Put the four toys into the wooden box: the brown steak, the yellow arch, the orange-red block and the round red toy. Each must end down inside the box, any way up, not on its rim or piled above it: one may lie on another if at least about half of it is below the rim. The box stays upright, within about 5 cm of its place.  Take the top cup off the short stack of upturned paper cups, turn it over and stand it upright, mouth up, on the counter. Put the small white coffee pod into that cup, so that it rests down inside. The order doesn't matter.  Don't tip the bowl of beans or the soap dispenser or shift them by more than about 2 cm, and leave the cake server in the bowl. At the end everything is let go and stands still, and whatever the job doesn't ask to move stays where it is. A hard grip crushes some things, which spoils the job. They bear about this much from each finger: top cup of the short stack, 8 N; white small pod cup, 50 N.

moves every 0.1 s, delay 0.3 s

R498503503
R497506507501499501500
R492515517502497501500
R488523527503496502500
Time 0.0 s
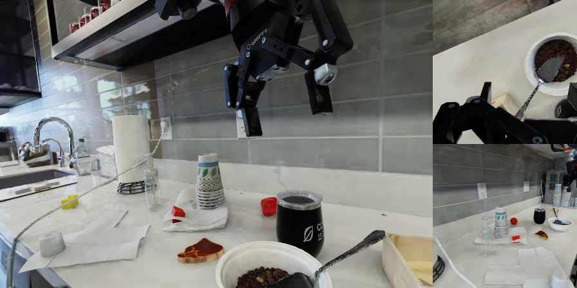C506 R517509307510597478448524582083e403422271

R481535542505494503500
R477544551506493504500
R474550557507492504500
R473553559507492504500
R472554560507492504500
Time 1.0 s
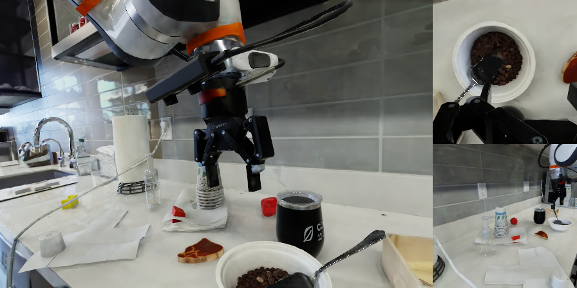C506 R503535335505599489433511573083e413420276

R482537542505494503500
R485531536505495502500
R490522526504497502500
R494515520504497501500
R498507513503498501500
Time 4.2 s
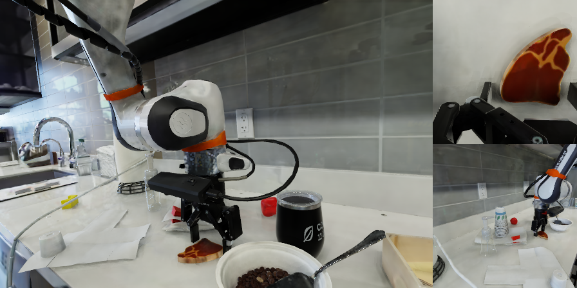C506 R491573359499600500423499563083e437423302

R499500499
R498500498
R498500498
R498500498
R499499498
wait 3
R500499499500500499460
R500498499500500500460
R500498499500500500460
R500499499499500500460
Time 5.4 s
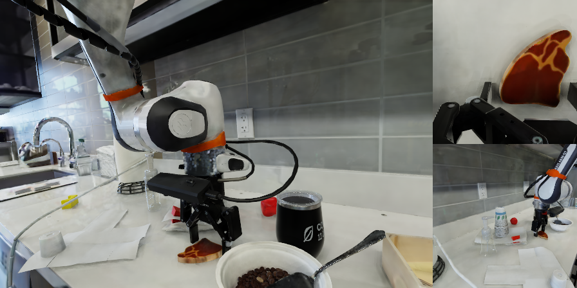C506 R491573359499600500423499563082e437423302

R498501499499500500460
R499501499499500500460
R500500500499500500460
hold
hold
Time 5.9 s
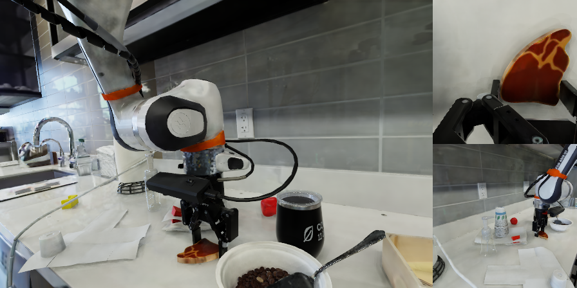C506 R491573359500600501423499563066e436423301

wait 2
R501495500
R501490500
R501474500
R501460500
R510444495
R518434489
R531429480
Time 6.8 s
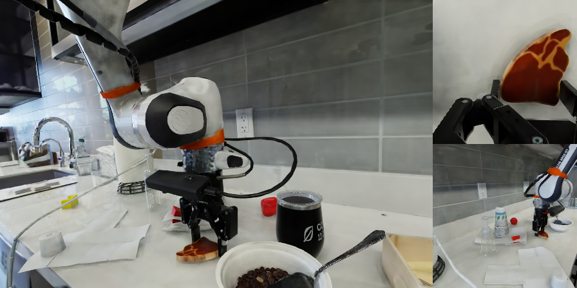C506 R491571359499600500422500563066e435422300

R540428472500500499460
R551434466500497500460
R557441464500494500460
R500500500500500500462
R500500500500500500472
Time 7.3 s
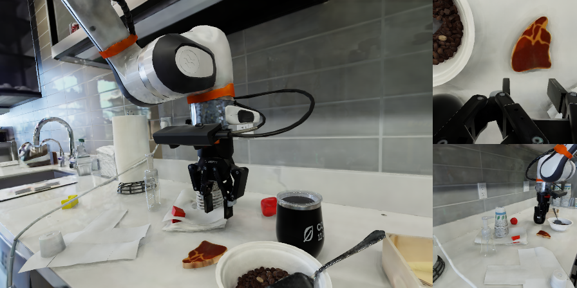C506 R499548355500600500423500564041e425420288

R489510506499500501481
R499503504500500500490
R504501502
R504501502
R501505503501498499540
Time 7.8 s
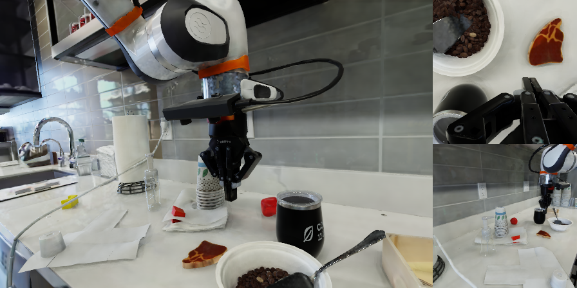C506 R504541351500600500422500563000e423419283

R498509504501496499540
R490519508501492499540
R483529512501488499540
R478540516501487500540
R476546518501487500540
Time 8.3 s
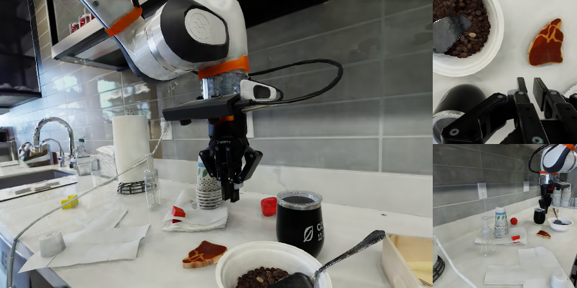C506 R503541351500600500422500562016e423419284

R480551517502488500540
R484554516502489500536
R491551511502492500527
R496547508502495501518
R499539506502497501509
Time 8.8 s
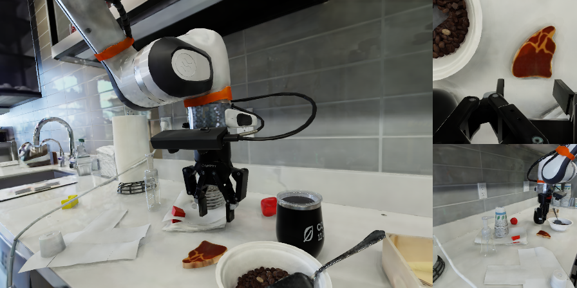C506 R495554355501600499414501551061e426420288

R501533505
R501526505
R501521505
R501514505
R501509506
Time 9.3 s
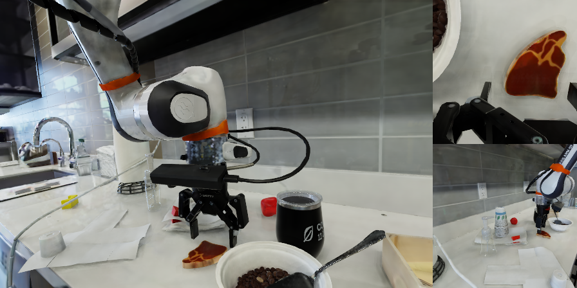C506 R493568356501600499412501547083e434422297

R501505506
R501503506
R501503506
R501503506
R501503505
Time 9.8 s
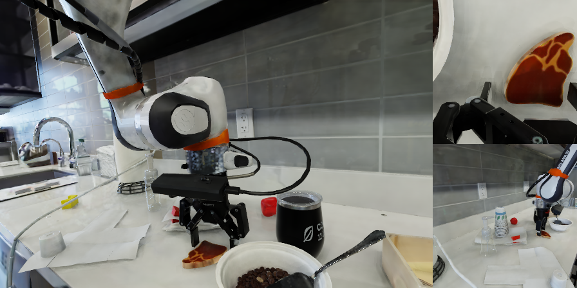C506 R493572356501600499412501547083e437423301

R500503503
R501502502
hold
hold
hold
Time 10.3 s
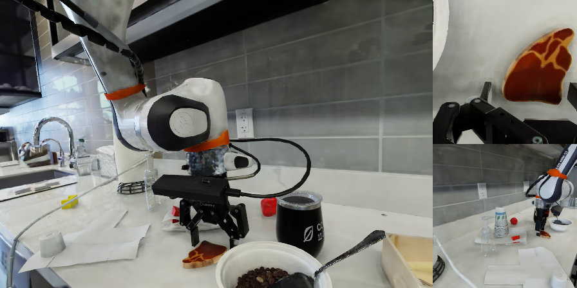C506 R493573357500600501411500546083e437423301

hold
hold
hold
hold
R499500499500501500460
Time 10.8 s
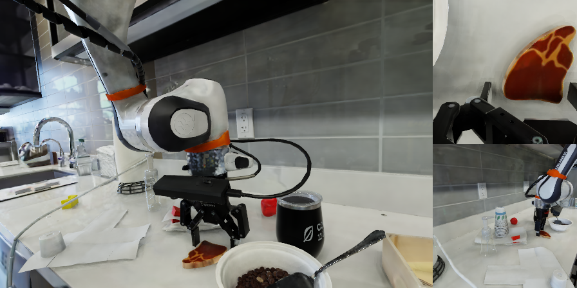C506 R494573358500600501411500546083e437423302

R499500499500501500460
R499500499500501500460
R500500499500501500460
R499500498500501500460
R499500498500500500460
R499500498500500500460
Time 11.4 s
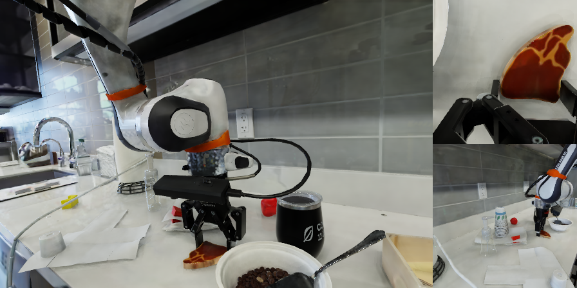C506 R494573358500600501411500546066e437423302

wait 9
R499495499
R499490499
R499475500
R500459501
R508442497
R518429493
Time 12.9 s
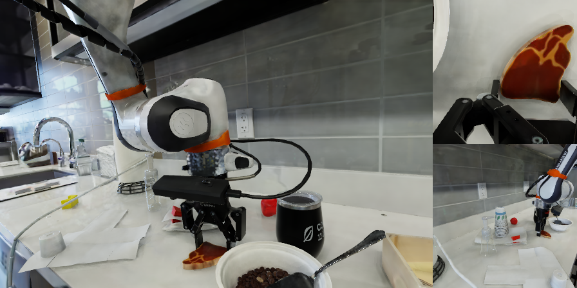C506 R494573357500600501411500546066e436423300

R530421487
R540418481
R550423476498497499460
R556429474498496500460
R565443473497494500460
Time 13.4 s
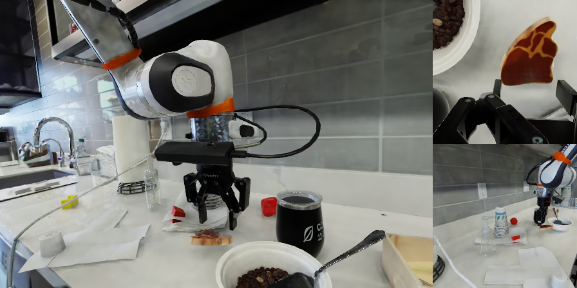C506 R498555356500600503412498548058e428420290

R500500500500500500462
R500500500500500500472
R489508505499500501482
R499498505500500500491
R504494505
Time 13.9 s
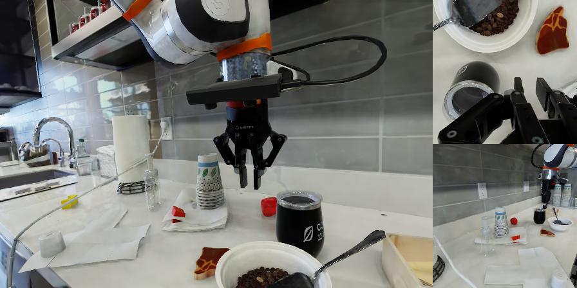C506 R512536349501600505411498546013e423419283

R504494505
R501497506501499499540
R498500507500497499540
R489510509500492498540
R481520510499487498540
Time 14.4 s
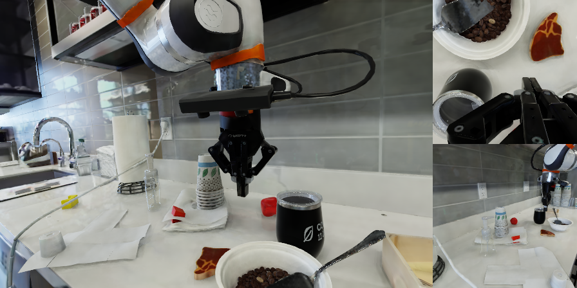C506 R509538349499600504411498546001e423419283

R474532511499482498540
R471539512498478498540
R475538512498478498540
R480535511497478498536
R488526509497482498527
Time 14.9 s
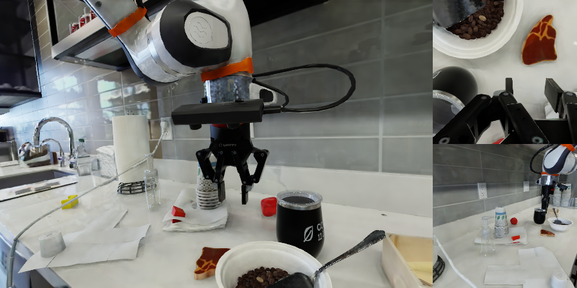C506 R503544351500600504407498536043e424419284

R494518507498485498518
R499510505498490498509
R502505504499493498500
R504502503499495498500
R504501503499496498500
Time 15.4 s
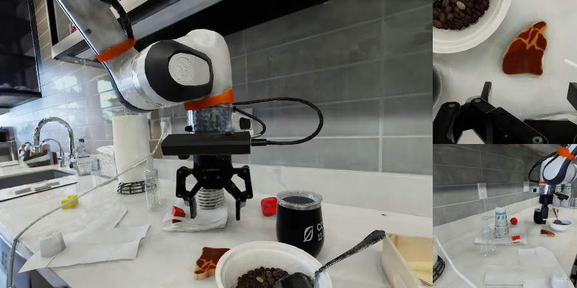C506 R495554354499600502402499517083e426420287

R504501503499496498500
R504501503499496498500
R503501502499497499500
R503501502
R503501501
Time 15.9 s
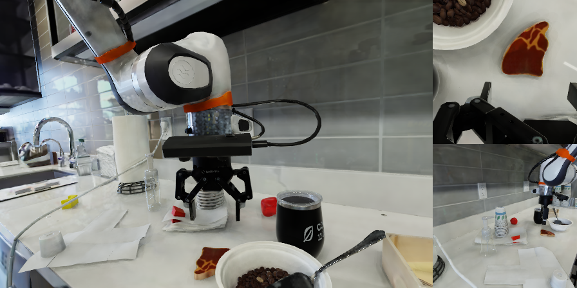C506 R495555354500600502401500513083e426420288

R503500501
R503499500
R503499500
hold
hold
